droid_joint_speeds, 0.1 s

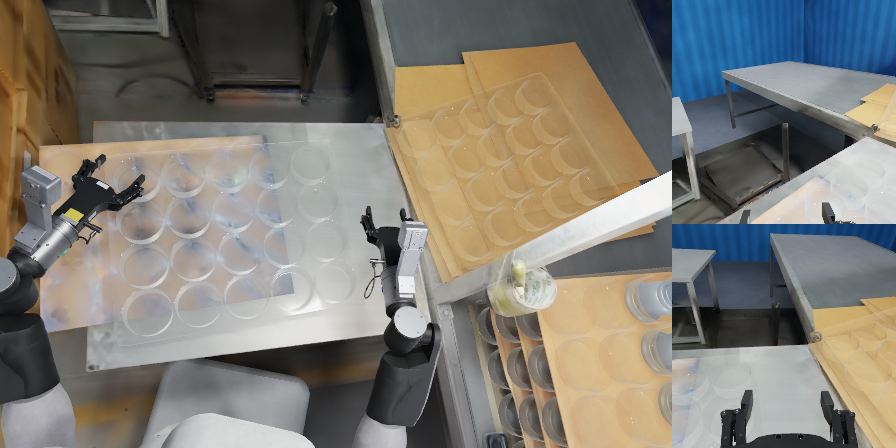R joints 3 9 0 -122 6 51 8, 538 -187 252, 94 18 -30, 19 -98 2, 66. L joints 6 13 -31 -127 -6 47 -44, 467 324 287, 93 -26 -25, -27 -96 -1, 70. Camera 148 48 1087, 37 -15 -92, 18 -96 23

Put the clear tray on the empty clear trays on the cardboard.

[-0.33, -0.06, -0.22, -0.18, -0.07, -0.04, -0.06, 0.15, 0.00, 0.00, 0.00, 0.00, 0.00, 0.00, 0.00, 0.00]
